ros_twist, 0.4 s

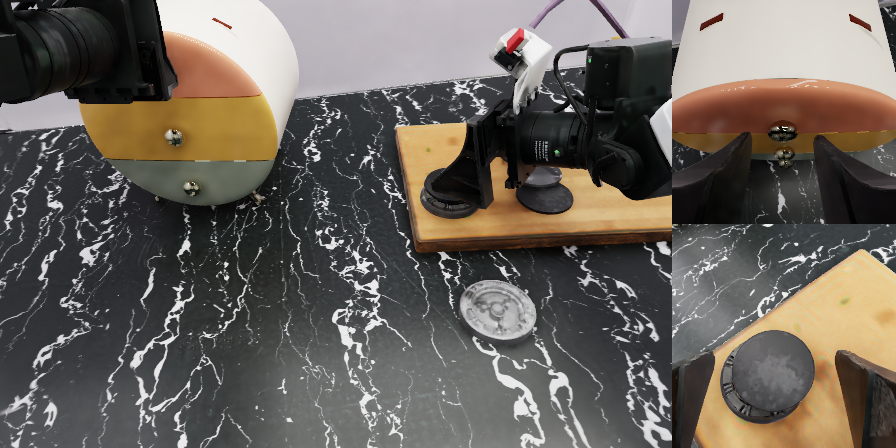R 426 -176 76, 67 69 -27, 72 -70 -2, 88. L 440 167 222, 94 -19 -29, -20 -98 -1, 46. Camera -49 4 433, 73 -3 -68, -10 -99 -6

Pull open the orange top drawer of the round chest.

right_twist: {linear: {x: -0.001, y: 0.000, z: -0.001}, angular: {x: 0.00, y: 0.01, z: 0.00}}
right_gripper: {position: 0.089}
left_twist: {linear: {x: 0.000, y: 0.001, z: 0.000}, angular: {x: 0.01, y: 0.01, z: 0.00}}
left_gripper: {position: 0.045}
